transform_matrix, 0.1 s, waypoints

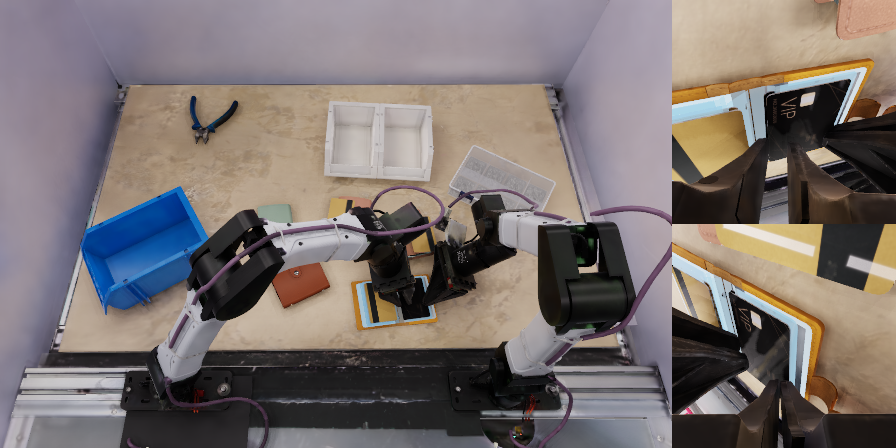R 181 -179 20, -10 67 -74, 9 -73 -68, 0. L 179 -125 22, -1 -34 -94, 14 -93 34, 14. Camera -162 10 959, 48 0 -88, 0 -100 0
right matrix: 0.991 0.089 -0.097 0.181 0.131 -0.731 0.670 -0.179 -0.011 -0.677 -0.736 0.020; gripper: 0.000
left matrix: 0.990 0.140 -0.010 0.179 0.128 -0.932 -0.340 -0.125 -0.057 0.335 -0.940 0.022; gripper: 0.014

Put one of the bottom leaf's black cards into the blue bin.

right matrix: 0.992 0.089 -0.092 0.179 0.128 -0.743 0.657 -0.182 -0.010 -0.663 -0.749 0.018
left matrix: 0.991 0.135 0.005 0.180 0.128 -0.924 -0.361 -0.129 -0.044 0.359 -0.932 0.036; gripper: 0.015
